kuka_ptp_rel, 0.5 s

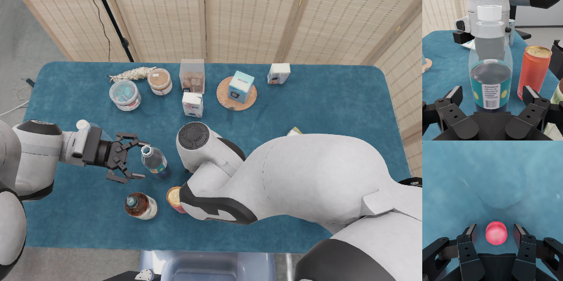R joints 2 31 29 -130 -34 154 44, 435 38 16, 0 0 -100, -53 -85 0, 51. L joints -10 23 31 -136 -70 93 115, 425 194 135, 1 -93 -38, -100 -2 0, 85. Camera 235 -28 840, 36 5 -93, 10 -99 -1

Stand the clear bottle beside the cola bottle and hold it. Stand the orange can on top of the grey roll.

R: PTP_REL {A1 -8.62, A2 -12.97, A3 11.08, A4 -2.34, A5 14.18, A6 -9.09, A7 -7.80}
R: GRIP(51.5)
L: PTP_REL {A1 6.82, A2 -2.01, A3 4.42, A4 -7.19, A5 -4.91, A6 0.45, A7 3.73}
L: GRIP(84.7)
